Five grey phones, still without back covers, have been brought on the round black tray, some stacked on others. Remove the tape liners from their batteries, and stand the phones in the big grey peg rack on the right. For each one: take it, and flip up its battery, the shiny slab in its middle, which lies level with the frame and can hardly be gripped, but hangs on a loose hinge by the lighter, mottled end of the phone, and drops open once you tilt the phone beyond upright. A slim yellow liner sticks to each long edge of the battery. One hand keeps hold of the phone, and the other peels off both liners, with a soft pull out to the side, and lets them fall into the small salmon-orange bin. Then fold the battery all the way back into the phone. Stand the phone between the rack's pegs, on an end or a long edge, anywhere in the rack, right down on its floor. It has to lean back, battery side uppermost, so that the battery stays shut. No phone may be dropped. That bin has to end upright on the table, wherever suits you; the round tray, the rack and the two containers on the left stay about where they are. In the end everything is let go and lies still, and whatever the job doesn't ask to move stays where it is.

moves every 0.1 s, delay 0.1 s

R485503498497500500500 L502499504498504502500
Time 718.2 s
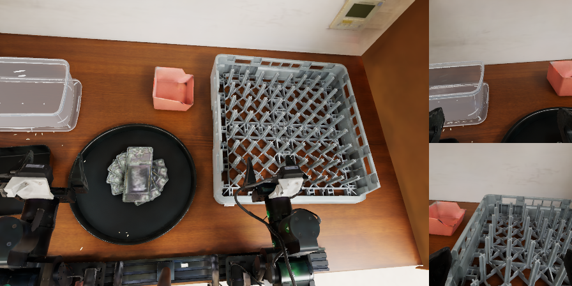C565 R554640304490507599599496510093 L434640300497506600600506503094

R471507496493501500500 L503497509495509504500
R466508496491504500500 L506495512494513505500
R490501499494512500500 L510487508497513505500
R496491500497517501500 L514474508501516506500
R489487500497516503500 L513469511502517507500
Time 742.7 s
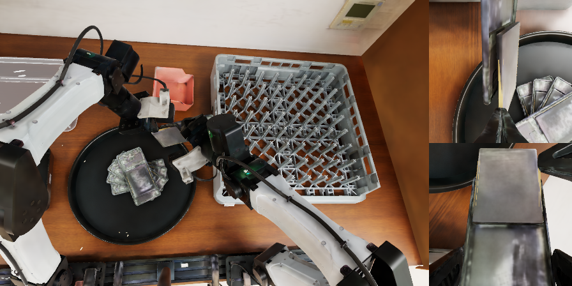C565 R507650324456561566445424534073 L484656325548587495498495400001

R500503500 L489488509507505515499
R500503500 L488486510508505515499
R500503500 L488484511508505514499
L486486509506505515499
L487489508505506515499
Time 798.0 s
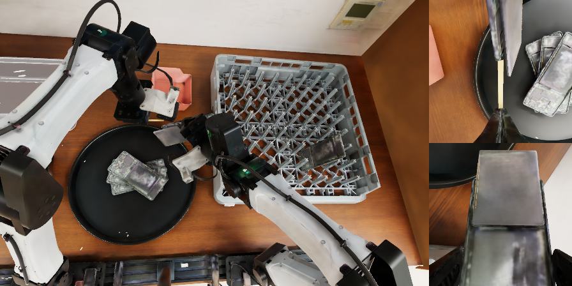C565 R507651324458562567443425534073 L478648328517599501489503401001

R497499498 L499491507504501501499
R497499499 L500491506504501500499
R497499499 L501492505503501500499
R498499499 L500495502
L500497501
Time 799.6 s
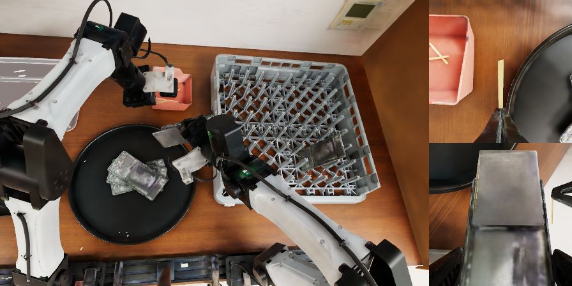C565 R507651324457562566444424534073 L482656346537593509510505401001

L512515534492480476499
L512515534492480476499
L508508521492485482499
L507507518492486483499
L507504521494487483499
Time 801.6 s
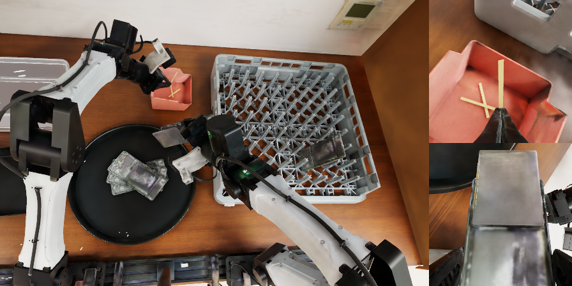C565 R507651324456561566444424534073 L490668372569569524547483414001

L496501501498498497499
L496502500498498497499
L497504499498499498499
L499505497
L500506496
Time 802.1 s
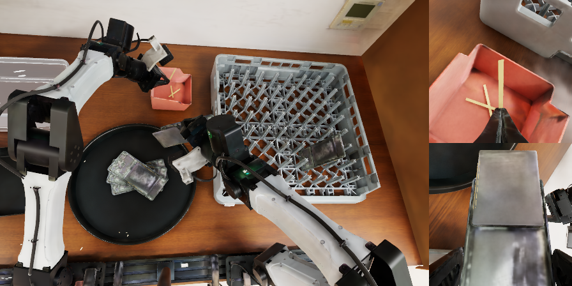C565 R507651324456561566444424534073 L489667373570566526549482415001

L500506496
L500504498
L500502499
hold
hold
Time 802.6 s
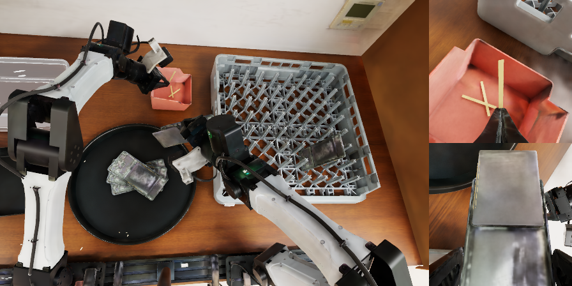C565 R507651324456561566444424534073 L489669372570567525549480415001

R506497505500505505490 L500500500500500501524
R513495509501511511490 L500500500500500500524
R518494512501515515490 L500499500500500500516
R519495512500516517490
R519496512499516518490 L500485496497497496500
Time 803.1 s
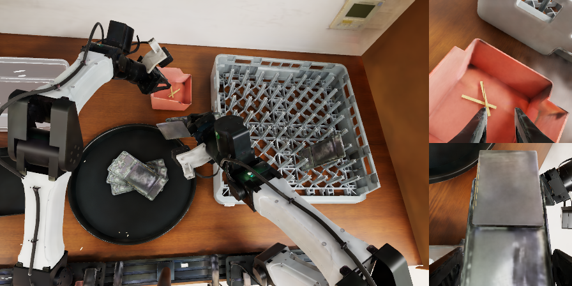C565 R510649327457554572456418535073 L489669372570567524549480415024

R518496511499516518490 L501470493493494491500
R513498508498513514490 L501466492493493490500
R513497508498513514490 L501448493494491487500
R515496510499514515490 L501433493495490485500
R515497510499513513490 L501433495497491486500
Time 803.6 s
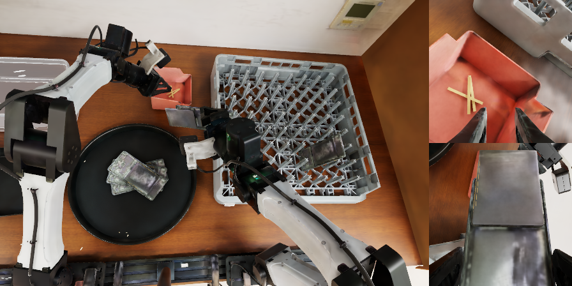C565 R516646331460545580478411539073 L489667369574564522552466422024

R516498510499513514490 L501431493496491485500
R517498511499514515490 L501434490494490484500
R515500509499513513490 L500444491494492487500
R516502509498513513490 L500441489493491486500
R518503511498515514490 L501437488492490485500
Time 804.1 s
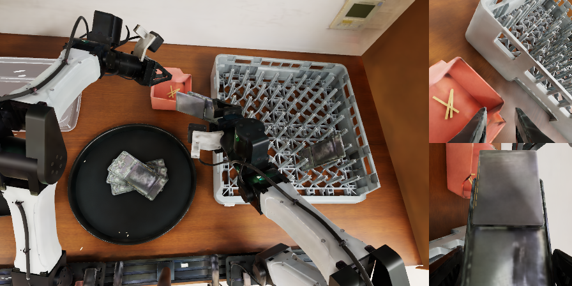C565 R521643335465536587499408538073 L490650367580553526554451432024

R516504511498513512490 L500443489493491487500
R511507507490517530490 L504445484493491485500
R507510503483520548490 L508450479492489483500
R505509503479524563490 L515463468487488482500
R504509503477526569490 L522471462485488481500
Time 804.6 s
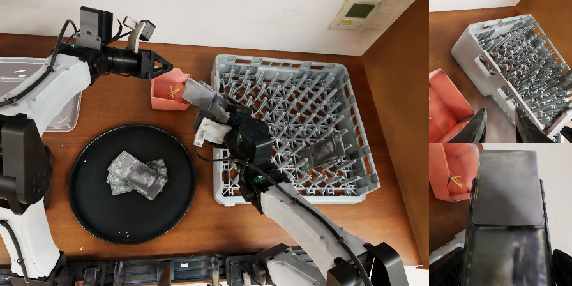C565 R524641337471532590536416541073 L491637363585540534553437443024

R503509502482521553490 L520478468487492486500
R502508502482521554490 L522486470486491487500
R502509502482520553490 L520487475489490488500
R502509502484519548490 L516488477490490490500
R502509502488513533490 L518486484491491492500
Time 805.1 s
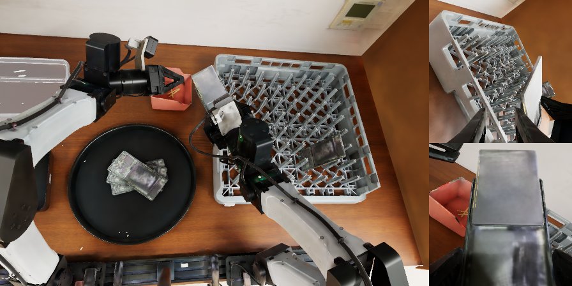C565 R525641337471533590587470539073 L500636351588529537544421458024

R502509502492508519490 L516484493494491493500
R501508502495505510490 L514483497497492494500
R501508502496503505490 L511483501498494496500
R502508502497502503490 L508484504500495497500
R502508502497502501490 L507483507502496498500
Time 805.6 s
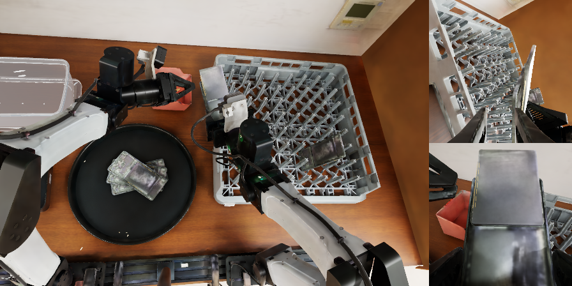C565 R525641337472533590594492533073 L506636349588527540541414468024

R501507502 L508483509503497499500
R502504502 L509484510503497499500
R501502501 L510484512504497499500
L510485512504497499500
L507485511504498499500
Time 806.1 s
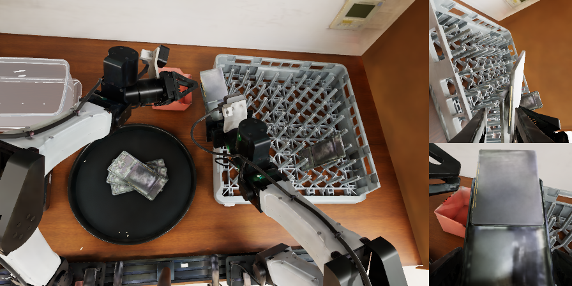C565 R525644338472535590595494532073 L508636350587527541540414470024

L505483509504498499500
L504481508505498499500
L504482508505498499500
L504482507504498499500
L503486505503498499500
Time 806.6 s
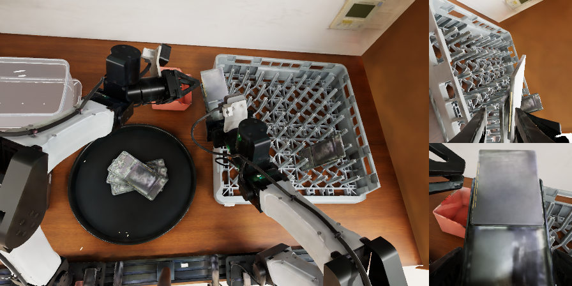C565 R525644338473535590595494531073 L509635351587526542540414469024

L502492503
L501495501
L501495501
L500496500
L500497500
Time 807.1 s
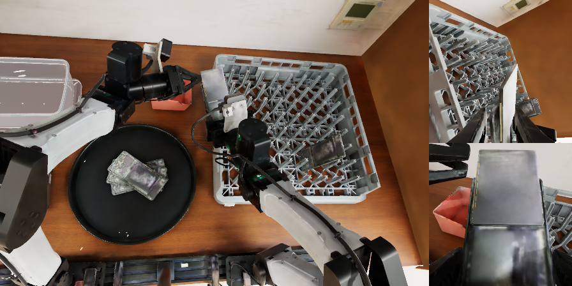C565 R525644338473535590595494531073 L510633352587525543541414468024

hold
L500498499
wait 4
L501499500
L502499501
L504499502
L505500503
L505502503
L504505504
L503507504
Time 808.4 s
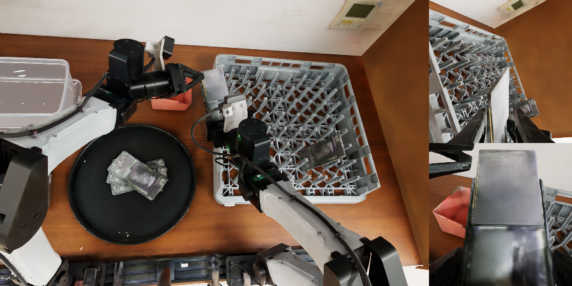C565 R525644338473535590595494531073 L511631352587523543540414467024

L503509504
L503511504
L502512504
L501512504
L501512504
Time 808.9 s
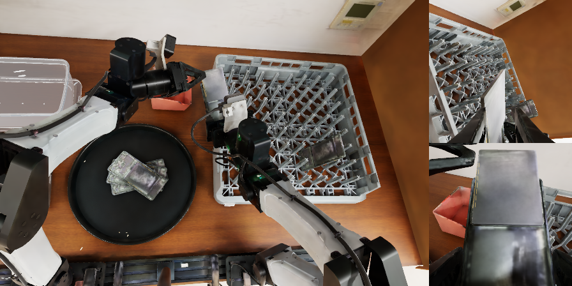C565 R525644338473535590595494531073 L512630353587523544539415466024

L501512503
L501512503
L500511502
L500506501
L500502500
hold
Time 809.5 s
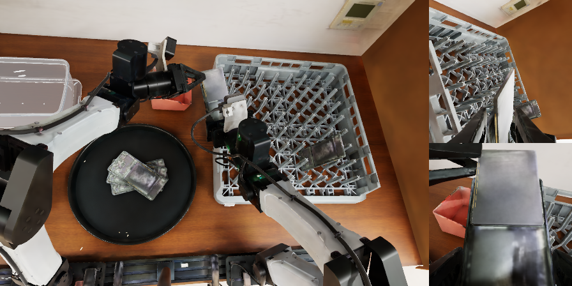C565 R525644338473535590595494531073 L512632354587524543540414468024

hold
L500501500500500500475
L500501500500500500476
L500501500500500500493
hold
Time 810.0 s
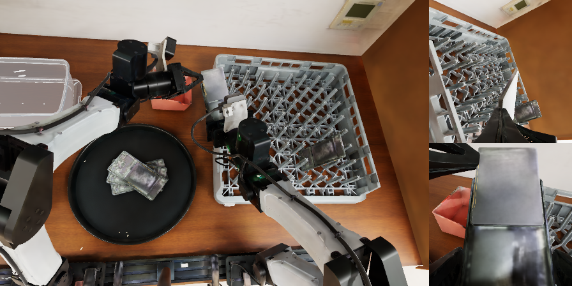C565 R525644338473535590595494531073 L512633354586525544540414468001

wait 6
L498500498500498499499
L496500498501495498499
L492503496500492496499
R500503499 L489505494498488496499
R500502499 L486505493497486495499
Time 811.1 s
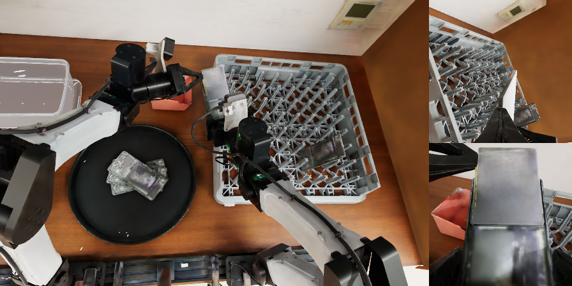C565 R525643338474535590595493531073 L512632354586520547538414466001

L483501493498484495499
R500498499 L481500492497484495499
R502498500 L479500492497484495499
R503498500 L477500493498485495499
R505498500 L478500493498486495499
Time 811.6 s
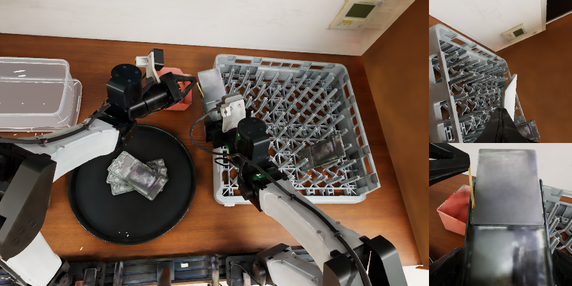C565 R524644338471536589594493533073 L508634352578513561537411472001

R504499500 L479499495498487496499
R502500499 L484496496499490497499
L486493496500492497499
L486492494501493497499
L485493493501492497499
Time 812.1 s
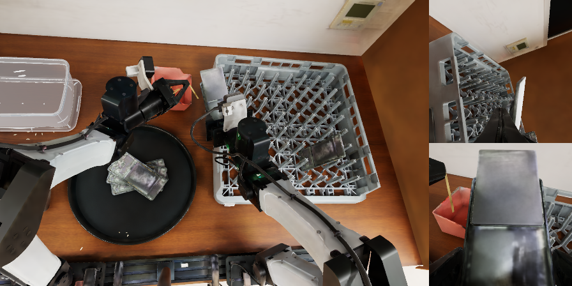C565 R525643338473535590595494531073 L503635351572511569536409477001

L485494493501492497499
L487494494500493498499
R500502499 L490494495500495499499
R500502499 L492493495500496499499
R500502499 L493493495
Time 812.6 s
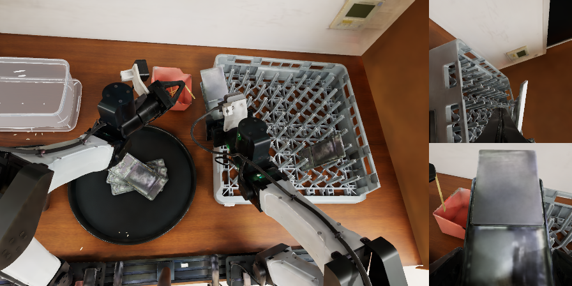C565 R525643338473535590595494531073 L500635350568509573535409479001

R500502499 L494494494
L494494494
L496494496
L497498498
L498501499
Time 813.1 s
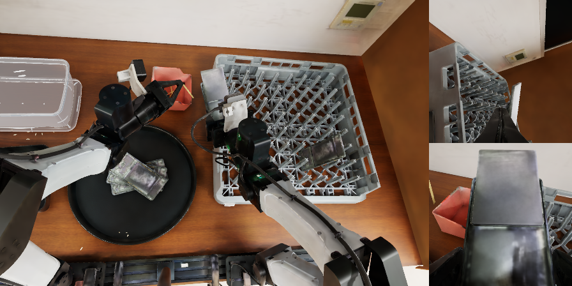C565 R525643338473535590595494531073 L499633349566508574535409479001

L499503499
hold
hold
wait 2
R505489494507502497490 L498510511499503505499
R511479489515505495490 L495521521497505511499
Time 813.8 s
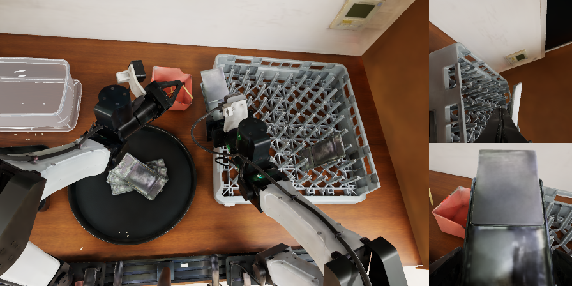C565 R525643338473534590595493531073 L499634349566510574535408481001

R515470485520507492490 L495524531498508514499
R518470484521509490490 L494524538501510515499
R518474483520509489490 L495526538501512516499
R518476484519510488490 L496527536501513516499
R518477484519511488490 L496525537503513516499
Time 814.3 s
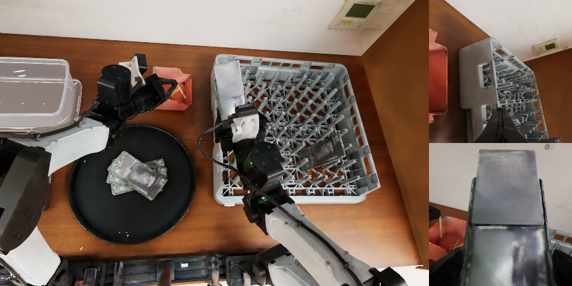C565 R531629332481505598596480520073 L495647359568530567550414489001

R517476484519511487490 L495525537503513516499
R512488490511508490490 L497517527505510511499
R511491491509508490490 L497515526505510510499
R509490491509507492490 L497517525503509510499
R509487491510507492490 L496518528503509510499
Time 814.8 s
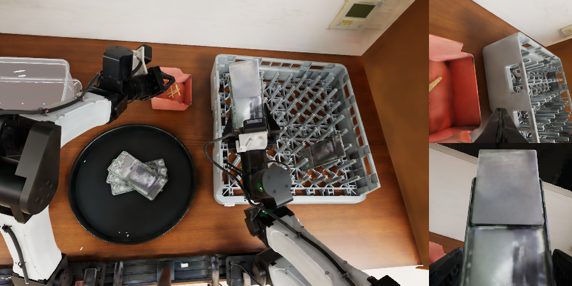C565 R537619326490481598595468503073 L493655368568545558562423486001

R506495495505505494490 L495514521504507506499
R505497496504504494490 L496512519504506505499
R505497497504504495490 L496512518502506505499
R504495497505503496490 L496513519502505505499
R503499498503503496490 L496512518502505504499
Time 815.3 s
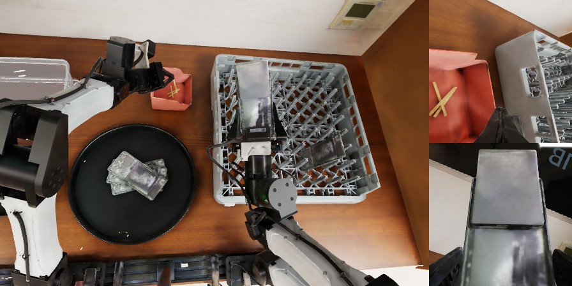C565 R540613323494468595593463494073 L492660373567551553568429483001

R503503500501503496490 L496512516502504504499
R502504501500503496490 L496512516502504503499
R502503501501502496490 L496512516502504503499
R503503501501502497490 L495513516501504503499
R501506502499502497490 L495511513502504502499
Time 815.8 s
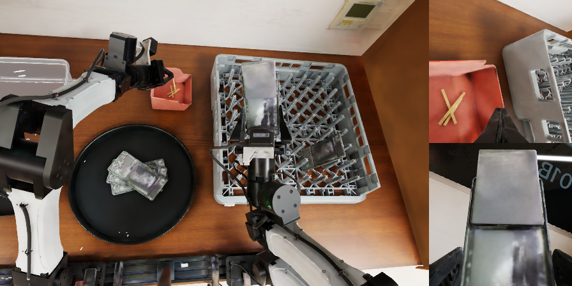C565 R542609321496461592592462488073 L492662376566555551571432481001

R499508503498501498490 L496508511502503501499
R498508504497500498490 L497507509502503500499
R498508504497500499490 L498507509
R498508504497500499490 L498507509
R498508504497500499490 L498507509
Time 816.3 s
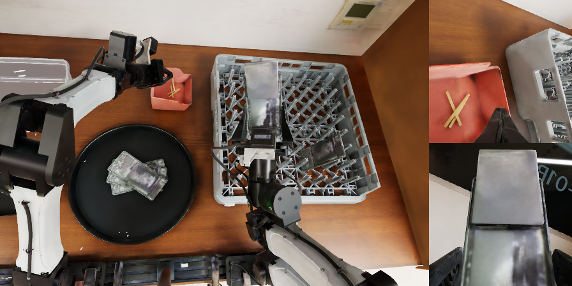C565 R542609320496460592591461486073 L491663377566556550572433480001

R498507504 L497507506
R499505503 L498504503
R499503502
L501498501
L501499501
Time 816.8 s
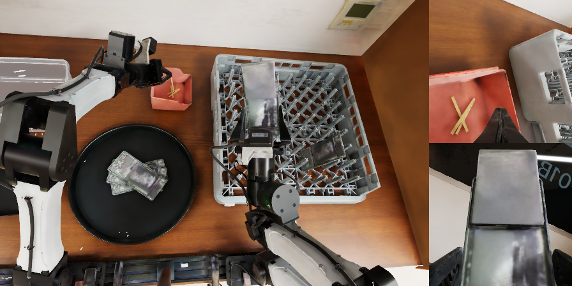C565 R542611321496462593591460487073 L490665379567555549571433478001

hold
hold
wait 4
L500500500500499500524
L500500500500499500524
R500499500501509478490 L500500500500499500516
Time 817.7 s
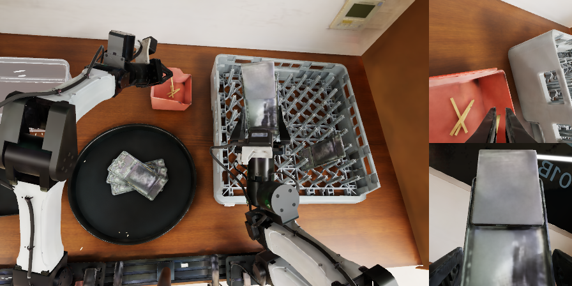C565 R542611321496463593591459487073 L491665379567555549571433478016

R500499500501518456490
R500499500501525442490 L492488496503504504500
R500498499502527436490 L485475493506509507500
R500497499503522447490 L484469495508511507500
R500497499503523445490 L481449499515514506500
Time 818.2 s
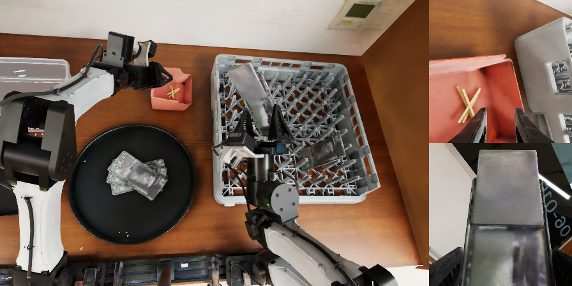C565 R542612322496463593553421471073 L488667377566560544573436478024

R500497499502524442490 L481439496518517507500
R500497498502521451490 L486441495517515506500
R505496497502514468490 L484438491520517506500
R509494495503507483490 L481440483520519507500
R508494495502503492490 L484449485518516505500
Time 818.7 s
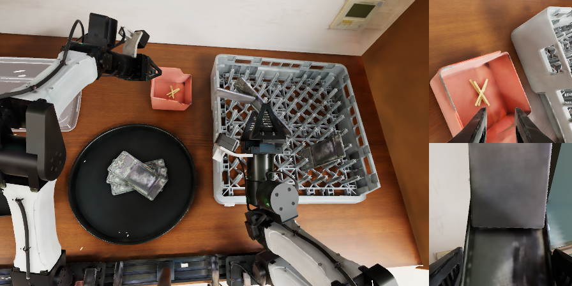C565 R542612322496464593495407464073 L481658374567564537574444462024

R507496495502501496490 L481451483520517506500
R506497496 L479456475519518507500
R506498497 L482460477517516506500
R503497497501490518490 L480461474518517506500
R499498497501482537490 L478468467516518507500
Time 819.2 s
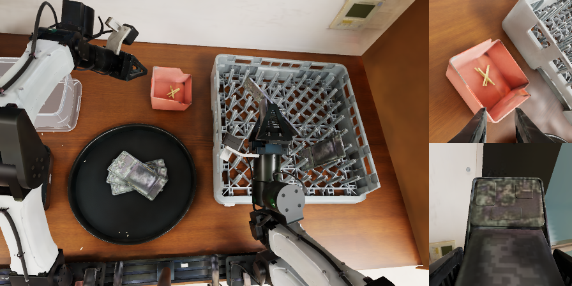C565 R546611322498463593490408463073 L472648367568565534569458442024

R498498497501481540490 L482474470514516506500
R504502497494487528490 L480475468515517507500
R509506497488494514490 L479477464514518508500
R510497495492497507490 L482479467512516506500
R510486495495499503490 L480477468514517507500
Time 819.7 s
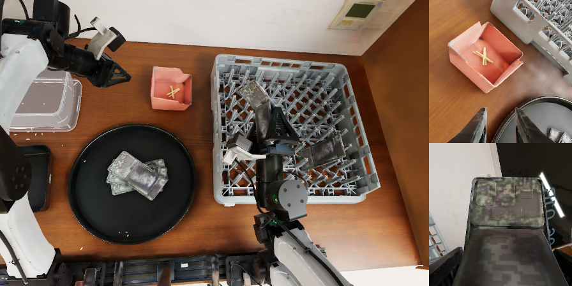C565 R548618322497477597521405478073 L463642356567568529561471426024

R511488498492499500490 L478478464514518507500
R509483498495499500490 L482480469514516506500
R509477498496499500490 L480478469515517507500
R508481499493499498490 L479479464514518508500
R507482499495499498490 L482481468513516507500
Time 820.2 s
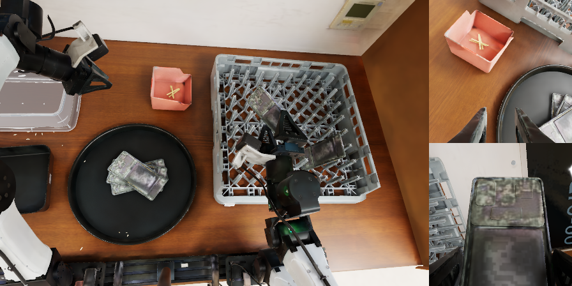C565 R554622321500499600518402499073 L454638346566571524549485414024

R508480499495499497490 L479480470515517508500
R510483500492500496490 L478481465514518509500
R508482500495500496490 L480484470513516508500
R509481501494500495490 L488485481512511506500
R511486501489500494490 L496489488508507503500
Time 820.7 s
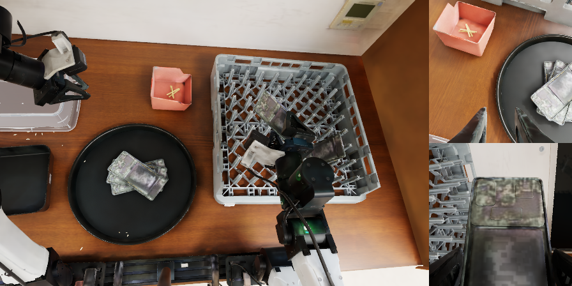C565 R559625321503518598513403518073 L445633336563575521533499406024

R515488501486501493490 L501492489504504501500
R515489502486500492490 L501493490503503501500
R516490503485500492490 L501492490
R516490503485500492490 L501492490
R516490504485500492490 L501494491
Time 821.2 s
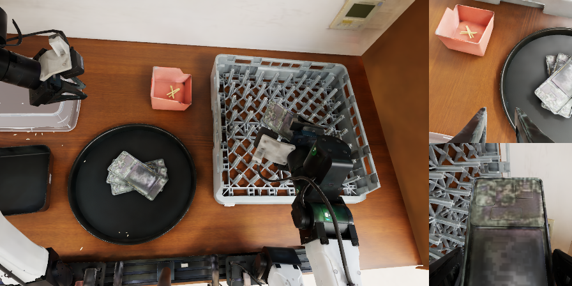C565 R566628319509546588506411546073 L445632335562575522528504404024

R516492504485500491490 L501497494
R518492504485500491490 L500500497
R520493504484501490490 L500502499
R522494504484502490490
R523495504484503489490
